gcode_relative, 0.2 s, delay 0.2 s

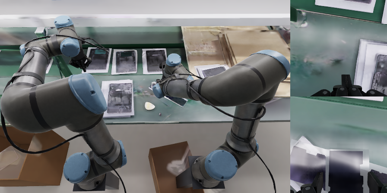R 552 -132 17, 17 3 -98, 15 -99 0, 70. L 548 374 207, 0 0 -100, 16 -99 0, 0. Camera -115 15 941, 53 0 -85, -2 -100 -1

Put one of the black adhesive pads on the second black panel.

T1 G91 G1 X0.1 Y0.0 Z-1.3
T2 G91 G1 X0.0 Y0.0 Z0.0 A0.0 B0.0 C0.0 S0.0
